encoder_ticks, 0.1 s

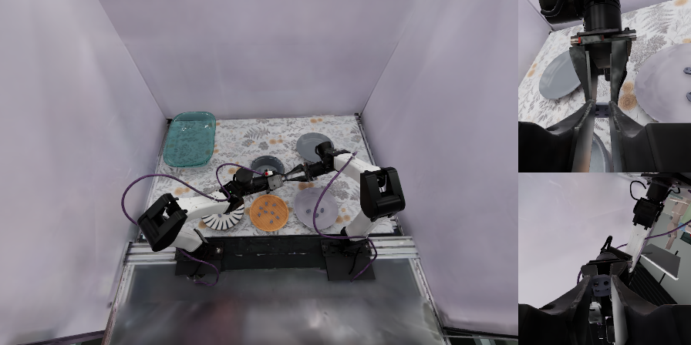R joints 12 95 57 -38 -65 85, 255 -76 167, -10 91 -41, -92 -24 -30, 20. L joints -51 81 36 40 23 26, 236 -57 200, 29 -95 -8, -88 -24 -41, 15. Camera -179 38 941, 51 1 -86, -2 -100 -2
2182,3134,2697,1618,1304,3019,20,1473,2964,2459,2506,2309,2346,15

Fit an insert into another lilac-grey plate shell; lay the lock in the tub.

2181,3136,2699,1614,1297,3014,0,1470,2962,2463,2495,2303,2347,0
